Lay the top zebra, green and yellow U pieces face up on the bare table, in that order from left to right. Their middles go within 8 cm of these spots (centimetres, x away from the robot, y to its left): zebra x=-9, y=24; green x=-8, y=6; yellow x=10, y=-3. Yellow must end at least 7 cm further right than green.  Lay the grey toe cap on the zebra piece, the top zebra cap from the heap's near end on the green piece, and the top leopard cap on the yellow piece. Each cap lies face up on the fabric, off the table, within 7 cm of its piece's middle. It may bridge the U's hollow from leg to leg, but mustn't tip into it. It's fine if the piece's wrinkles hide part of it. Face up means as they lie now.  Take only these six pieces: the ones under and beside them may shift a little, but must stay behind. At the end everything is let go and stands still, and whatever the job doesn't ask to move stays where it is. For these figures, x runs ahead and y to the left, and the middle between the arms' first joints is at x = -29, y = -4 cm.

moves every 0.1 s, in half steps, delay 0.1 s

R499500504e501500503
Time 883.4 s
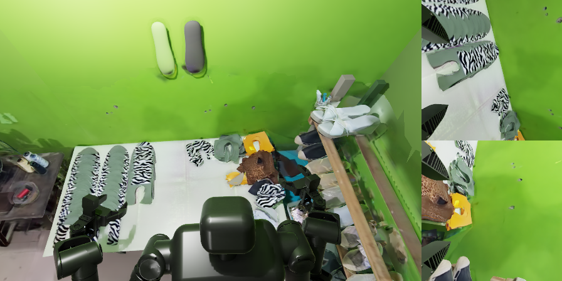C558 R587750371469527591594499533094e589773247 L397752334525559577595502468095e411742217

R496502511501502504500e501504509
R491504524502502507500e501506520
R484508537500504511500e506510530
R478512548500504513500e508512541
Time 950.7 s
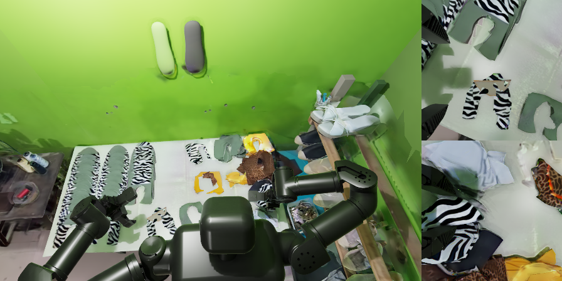C558 R571800341501599516507484599052e627689318 L404785324523596513552499415094e386692237

R501500498500500500483
R501500498500500500485
R500500500498500499485
R500500500498500499485
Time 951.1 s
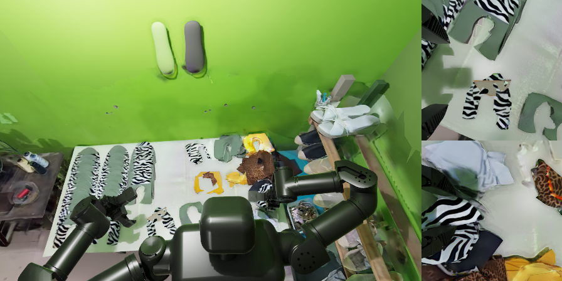C558 R571800341501599515507484599051e627688318 L404785324523596513552499415094e386692237

R500498500
hold
R498486499
R498474499
R499460504
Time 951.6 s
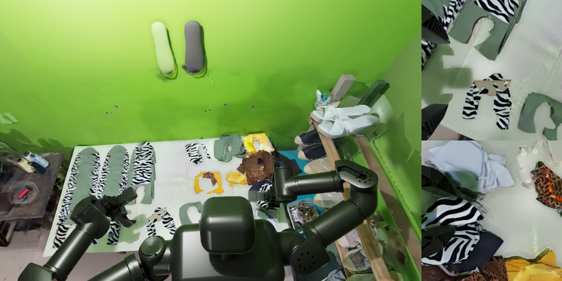C558 R571799340502599514507486599051e627688318 L404785324523596513552499415094e386692237

R501452504
R498468506
R498488506
hold
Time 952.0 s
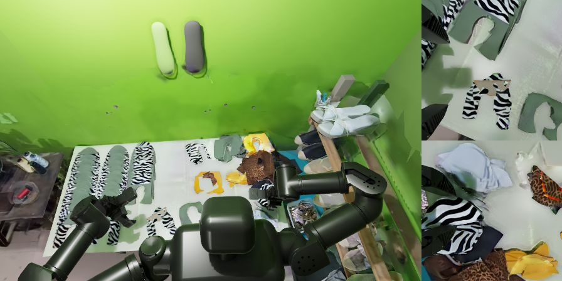C558 R571792340502599515507485599051e629685315 L404785324523596513552499415094e386692237

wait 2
R494500504e496500505
R481504512503502503490e487496519
R460508522504504506490e472494535
R438512531505504510490e459496553
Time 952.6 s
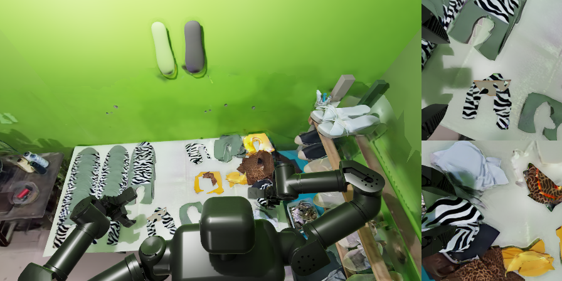C558 R567792342500599516509484598051e625685319 L404785324523596513552499415094e386692237

R411516540506506513490e444502567
R389522541507510515490e429512578
R362524539508514520490e416526584
R344526531505520521490e406542583
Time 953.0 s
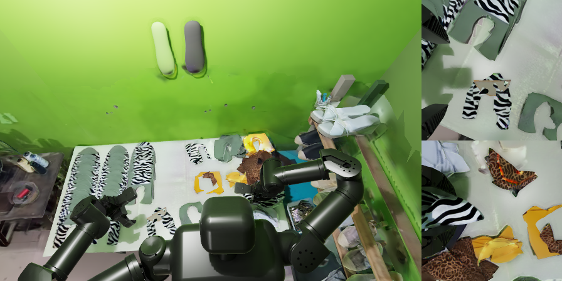C558 R548796350491597522517480597051e614686331 L404785324523596513552499415094e386692237

R328526523503526522490e395558579
R321524507500530523490e391572567
R322522491497534520490e387582553
R333520473492538516490e388588538
